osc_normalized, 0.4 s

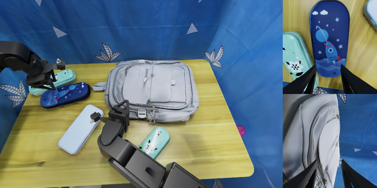R 435 92 82, 92 -24 -30, 29 -8 95, 43. L 524 414 109, 2 -6 -100, -96 -28 0, 45. Base. Camera 217 24 558, 50 1 -87, 1 -100 -1

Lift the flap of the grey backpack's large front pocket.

[-0.008, 0.001, -0.004, -0.005, -0.003, 0.007, 0.13, 0.011, 0.022, 0.006, 0.016, 0.007, -0.004, 0.08, 0.000, 0.000, 0.000]
